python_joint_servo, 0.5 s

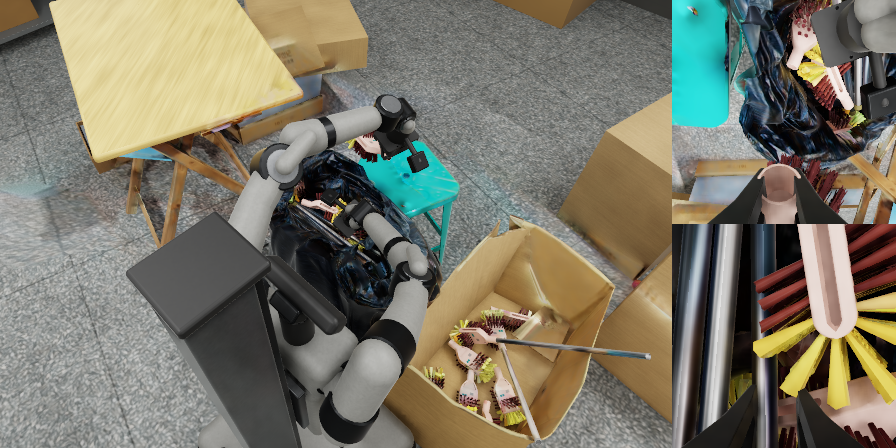R joints -64 -22 -80 -55 35 37 -29, 402 310 507, 4 50 -86, 98 13 12, 20. L joints -117 25 -108 -56 28 3 -85, 497 242 787, -1 27 -96, -99 15 5, 13. Camera -227 -322 1695, 42 43 -80, 72 -69 0
right.servo_j([-1.111, -0.386, -1.394, -0.953, 0.616, 0.641, -0.506])
right.gripper.move(0.020)
left.servo_j([-2.051, 0.441, -1.883, -0.978, 0.485, 0.050, -1.480])
left.gripper.move(0.013)

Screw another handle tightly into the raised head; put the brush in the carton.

right.servo_j([-1.141, -0.332, -1.349, -1.044, 0.740, 0.744, -0.546])
right.gripper.move(0.021)
left.gripper.move(0.009)
